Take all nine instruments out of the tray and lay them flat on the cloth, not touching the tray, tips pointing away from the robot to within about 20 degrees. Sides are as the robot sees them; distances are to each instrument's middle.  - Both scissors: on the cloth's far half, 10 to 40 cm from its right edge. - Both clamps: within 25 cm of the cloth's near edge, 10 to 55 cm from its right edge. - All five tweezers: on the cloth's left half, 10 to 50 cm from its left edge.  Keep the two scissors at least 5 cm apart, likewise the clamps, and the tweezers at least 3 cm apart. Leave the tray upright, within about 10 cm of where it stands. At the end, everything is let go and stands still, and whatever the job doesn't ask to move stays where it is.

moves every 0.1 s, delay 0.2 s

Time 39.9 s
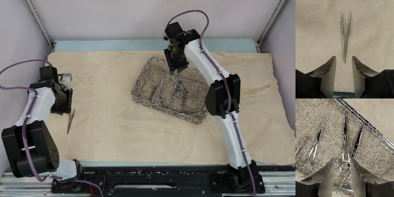C559 R533712417490594533596500528026 L415715367492594533600508501025

R500497500 L502476497501500500500
L502476497
R500502500 L502478499
R500503500 L501480500
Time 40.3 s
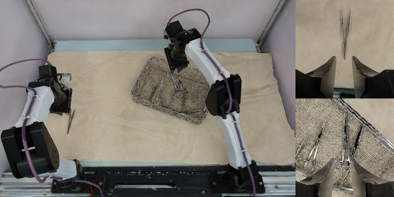C559 R533710417489593534596500528026 L416713366493595531600507501025

R500503500 L501481502503500501500
R500503500 L500482503504500501500
R500503500 L500482504504500501500
R500503500 L500483504504500501500
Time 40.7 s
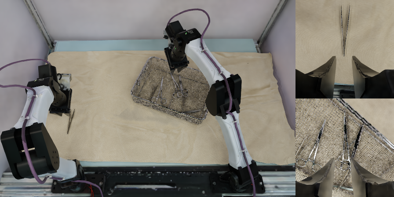C559 R533710417489593534596500528026 L416712365494595530600507501025

R500503500 L500484504504500501500
R500503500 L500489503
R500503500 L500496500
R500503500
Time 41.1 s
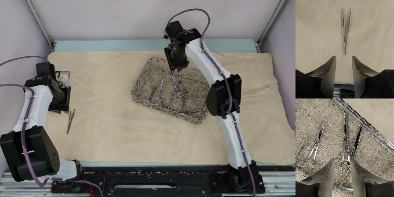C559 R533710417489593534596500528026 L415708366493594534600508501025

R500503500 L500502499
R500502500 L500502500
R500503500 L500502500
R500502500 L500502501
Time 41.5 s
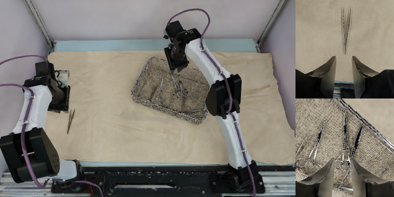C559 R533710417489593534596500528026 L415708365493594534600508501025

R500503500 L500502500
R500502500 L500502500
R500502500 L500502500
R500502500
R500502500 L500502500
R501509499498500499505
R501516499497499499505
R502531498497498499508
R502542498496498498505
R502544497497498499500
R499523504
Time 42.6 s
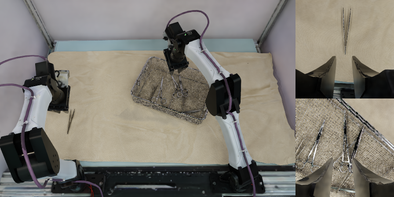C559 R534718415492595530596499530034 L415708365493594534600508501025

R497515508504499502500
R497508508504499502500
R497505507504499502500
R498506504503500502500 L500502499
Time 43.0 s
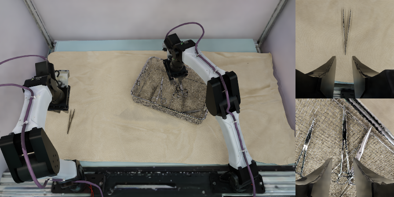C559 R534727415492596529595499531034 L415708366493594534600508501025

R499506502
R499503502
R499499503
R499499503
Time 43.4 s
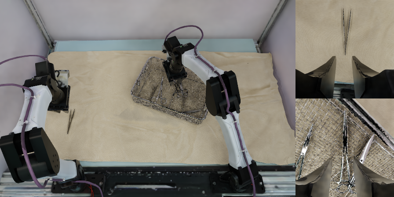C559 R534730415492595529595499531034 L415708366492594534600508501025

R499501501
R500503501
R500504501
R500506501
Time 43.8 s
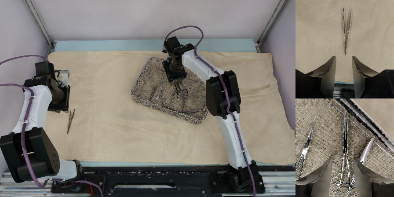C559 R534730416491595530595499531034 L415708366492594534600508501025

R500506501
R500506500
R500506500
R501506500
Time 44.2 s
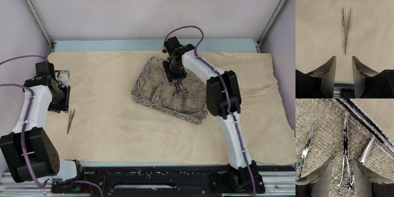C559 R534730416491595531595499531034 L415708366492594533600508501025

R501506500
R501506499
R501506499
R501506499
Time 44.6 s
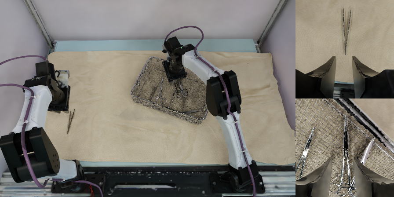C559 R534730416490594532595499531034 L415708366492594533600508501025

R501506499
R501505499
R501505499
R501506499
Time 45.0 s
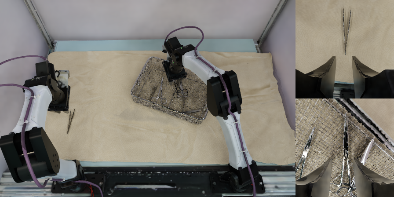C559 R534730416490594532595499531034 L415708366492594533600508501025

R501505499
R501505499498500500465
R501505499498500499465
R501505498498500499476
R502505497497500499490
R502505497498500499490
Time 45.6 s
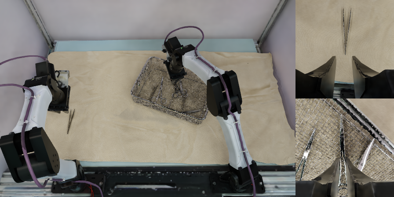C559 R533730417490594533595500531010 L415708366492594533600508501025

R502505497498500499490
R496500500499500500490
R491495503501500500490
R488483503502500501490
R485471502503500502490
R487451502505501503490
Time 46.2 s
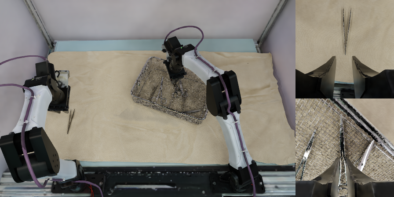C559 R533730417490594532595500531010 L415708366492594533600508501025

R488431502507501504490
R492426498507501503490
R497430492505501502490
R500448489
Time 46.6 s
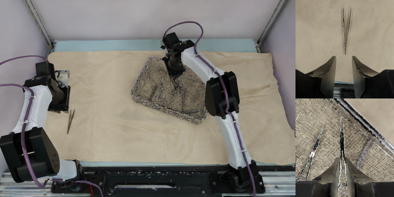C559 R531721419488593534595500531010 L415708366492594533600508501025

R499459489
R497465493503500502490
R496467496505500502490
R494467499506500503490
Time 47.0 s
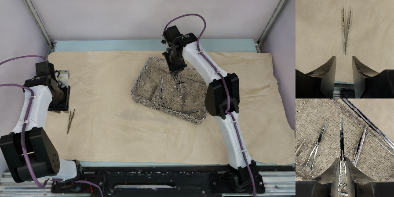C559 R532716416490594531595500531010 L415708366492594533600508501025

R494468500506500503490
R494469501506500503490
R495470502506501503490
R498477502505501502490
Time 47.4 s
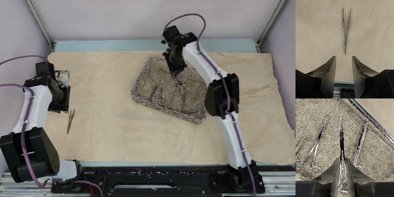C559 R531714415489594532595500532010 L415708366492594533600508501025

R500487501503501501490
R502499500
R502507500
R502510500
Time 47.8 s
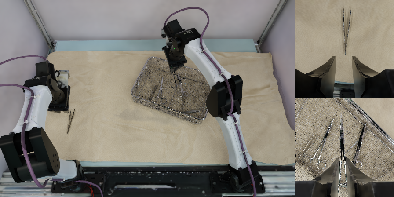C559 R530705416486592537595501531010 L415708366492594533600508501025

R502510500
R502510500
R502510500
R502509500
R501508501
R501506502
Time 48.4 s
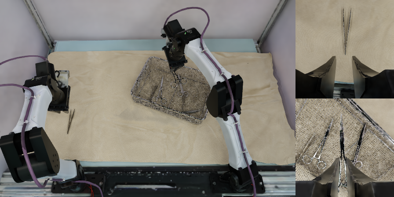C559 R530706415487592536595501531010 L415708366492594533600508501025

R500505502
R500505502
R504504499 L504499502
R509503495 L509499504500501500500
R522500487499502500490 L519498508500502500500
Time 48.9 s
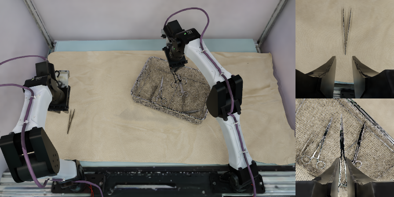C559 R530707416488592537595501531010 L415708366492594533600508501025

R531487482502503501490 L527496511500503499500
R537469484506504503490 L530494514501503499500
R540459488510504505490 L531491516501502499500
R539462490510503504490 L531488519502502500500
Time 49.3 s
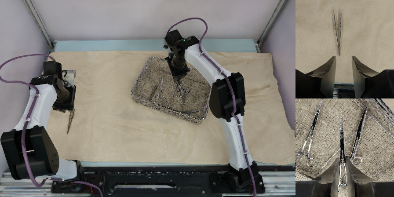C559 R538715407493596527596499528010 L423710367495595532600506496025

R538474486507502503490 L532486520503502500500
R538483483504502502490 L533487519503502499500
R538488481503502502490 L532488518502501499500
R539487480503501502490 L532488518502501499500
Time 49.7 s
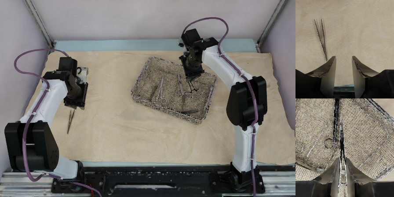C559 R551708402493594533597499523010 L434709371498595532599506490025

R538485480504501503490 L533488519502501499500
R538485481504501503490 L533488518502502499500
R536487480504500503490 L533488518
R536491480503500503490 L533489519503502499500
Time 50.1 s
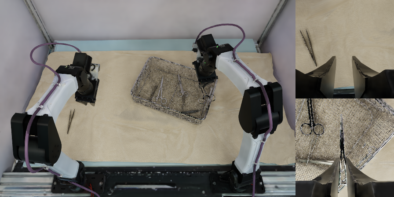C559 R564708394496595532598498517010 L444708376500595531599504486025

R536494478503500503490 L534489518503502499500
R536495479503500503490 L533490518502502499500
R536496478503500503490 L534490519502502499500
R535496479503500502490 L534490519502502499500
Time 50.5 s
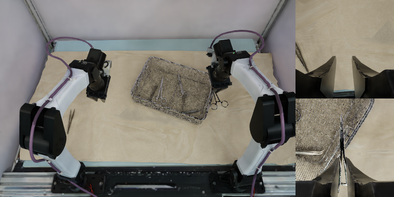C559 R577709387498595532599498512010 L455708380502595531598504482025

R534497479503499502490 L534491518502502499500
R534497479503499502490 L534491517502502499505
R535498479502499503490 L535491517502502499505
R535498479502499503490 L534491517502503499500
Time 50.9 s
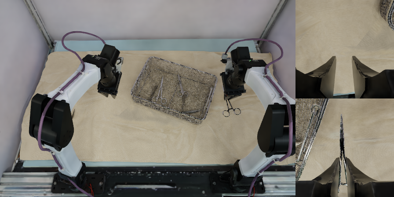C559 R589710379499595532600498508010 L466708385505595531597503478026

R535499478502499502490 L535492517502503500500
R534501477502498502490 L534492517502503500500
R533501477502498502490 L534492516502503499500
R533503479503498502490 L534493516501503499500
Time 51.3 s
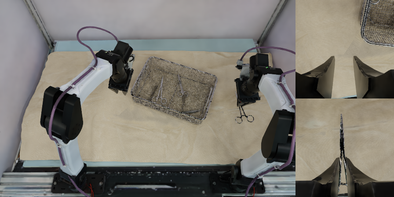C559 R602712371501595531600498503010 L477709390507595531596502473029

R533506479503498502490 L534493515501503499500
R531508480503497502490 L535493515501503499500
R528515483503497502490 L535495514501503499500
R525521486504496502490 L535495514501503499500
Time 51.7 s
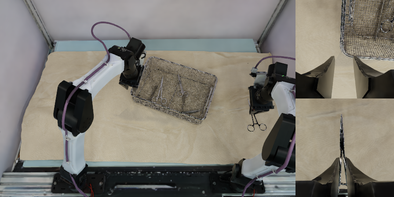C559 R614715363502596529600499498010 L487709395509595531595501469029

R522526488504496502490 L534495514501503499500
R514529494504496502490 L534495513500504499500
R508531501504496502490 L533495511500504499500
R502529506504495502490 L529495509500503499500
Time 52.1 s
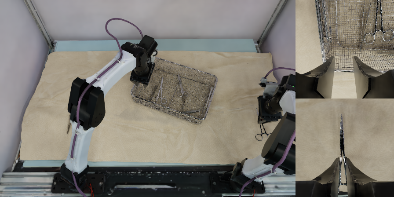C559 R622722357503596529600498496010 L498711400511594531594501465029

R499525508504495503490 L525496506499503499500
R500516508504496502490 L517495503
R500511508504497502490 L511494501
R499506506504498502517 L505493498
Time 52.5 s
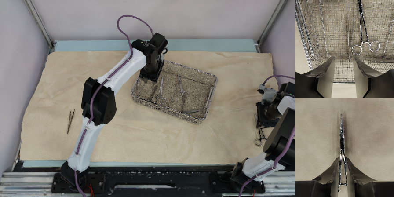C559 R623731357502596529600498498010 L507712404512594531593501462029

R498504504503498503517 L503492497
R497503502502498504516 L503491499
R496502502501498504500 L504492499
R496502501501498504500 L504492500
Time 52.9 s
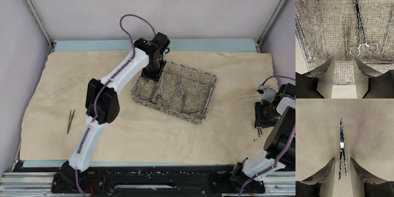C559 R623732358503595532600497498026 L507712403511595530593501462029

R496503501501498504500 L504492500
R496502501501498504500 L504493500
R500493504502498501500 L503496499
R503484508504499499500 L501497499
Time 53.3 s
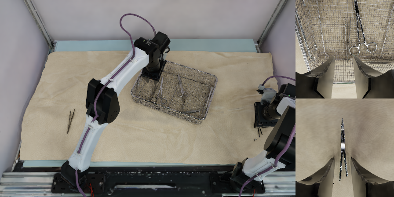C559 R623732358501595532600499499026 L508711403512595530592501462029

R503469507503499499500
R503456507503500499500
R504452507503500498500
R502452504503500498500
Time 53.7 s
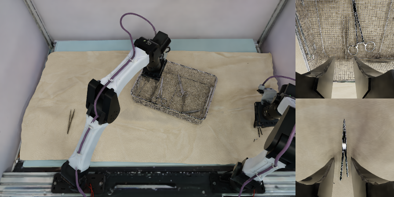C559 R623729359500595533600500500026 L508710403512595530592500462029

R499459498
R498465496
R498468497
R499470497
